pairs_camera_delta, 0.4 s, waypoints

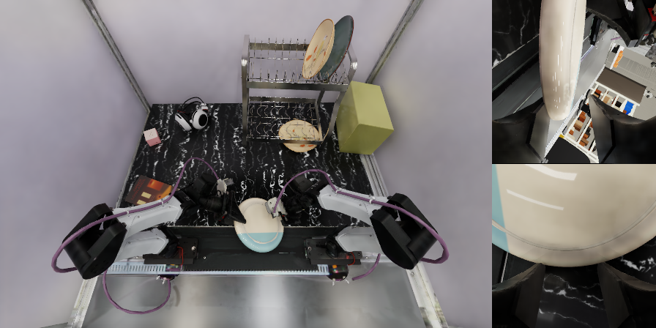R 145 215 840, -58 56 59, -30 -82 49, 60. L -23 209 758, 85 35 40, 53 -49 -69, 43. Camera 853, -1 -51 -86

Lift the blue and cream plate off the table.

R: position x=-4 y=+3 z=-1 rotation rx=-1.4 ry=-0.2 rz=+0.7 grip=+1 | L: position x=+0 y=-1 z=+3 rotation rx=+0.3 ry=-1.0 rz=+0.0 grip=-1
